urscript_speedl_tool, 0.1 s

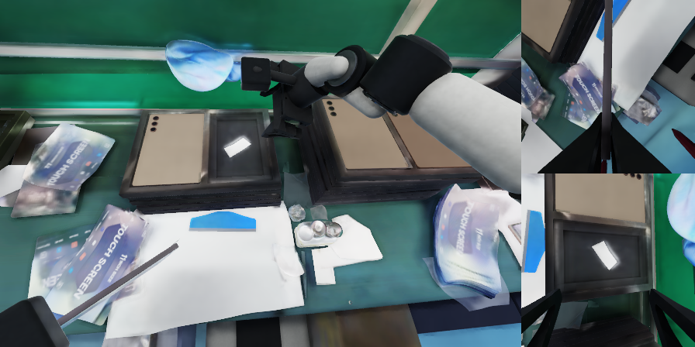R 39 315 307, -50 83 22, -6 -29 95, 89. L -199 277 -48, 7 92 38, 60 27 -76, 6. Camera 624, 8 88 47, 100 -9 0

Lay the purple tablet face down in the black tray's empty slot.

speedl(in_tool([0.000, 0.000, 0.000, 0.00, 0.00, 0.00]), a=5) # right
rq_move(2) # right
speedl(in_tool([0.095, -0.036, 0.019, 0.54, 0.40, 0.81]), a=5) # left
rq_move(255) # left
